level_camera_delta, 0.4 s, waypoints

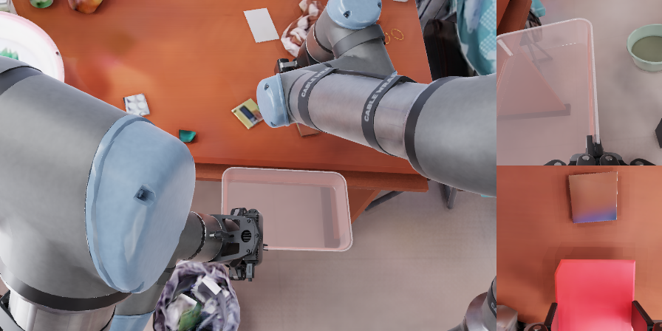R 210 828 635, -6 96 26, -98 0 -21, 67. L 131 888 287, 64 75 17, 1 22 -98, 3. Camera 869, 11 88 46, 99 -12 0

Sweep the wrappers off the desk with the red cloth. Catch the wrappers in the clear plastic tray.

R501517493500500500460 L500500504500500500497
